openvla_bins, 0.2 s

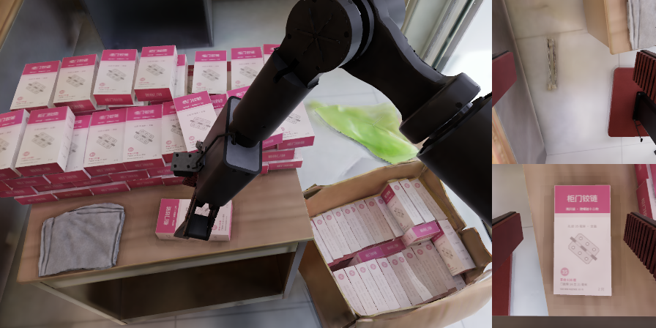R -94 69 542, -43 47 77, 4 -84 54, 80. L -455 69 437, 4 53 85, 100 3 -6, 86. Camera 1075, -3 -54 -84

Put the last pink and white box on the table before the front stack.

128 124 119 128 128 128 240 128 128 128 128 128 128 255
